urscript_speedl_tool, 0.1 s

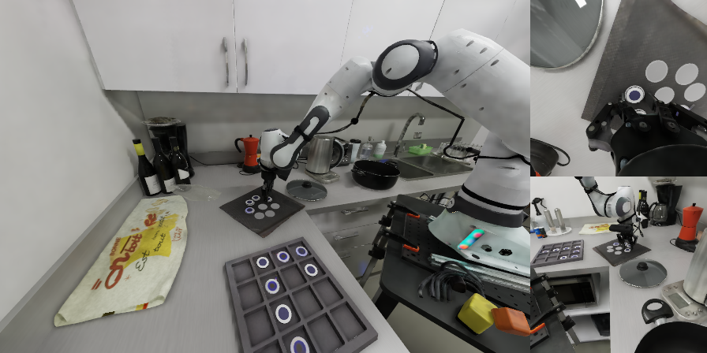R 24 481 701, -1 100 -1, -34 -1 -94, 50. Camera 498, 1 46 89, 100 -2 0

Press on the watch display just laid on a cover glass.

speedl(in_tool([0.000, -0.001, -0.032, 0.00, 0.00, 0.00]), a=5)
rq_move(110)
